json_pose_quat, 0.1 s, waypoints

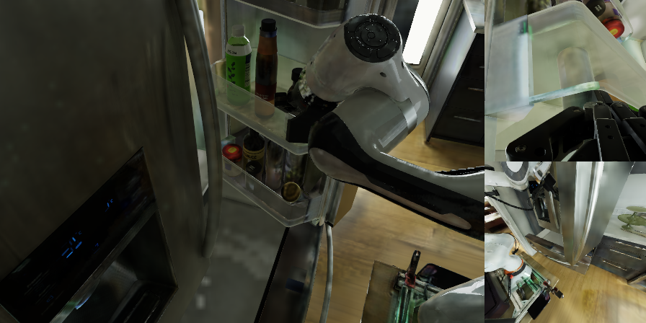R 444 -187 634, 40 -52 -76, 87 48 12, 0. Camera 272 430 1066, 32 -66 -68, -90 -44 0
{"arm": {"position": [0.444, -0.187, 0.634], "rotation": [0.326, 0.494, 0.796, -0.126], "gripper": 0.000}}

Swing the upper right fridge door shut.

{"arm": {"position": [0.499, -0.138, 0.626], "rotation": [0.321, 0.492, 0.801, -0.112]}}
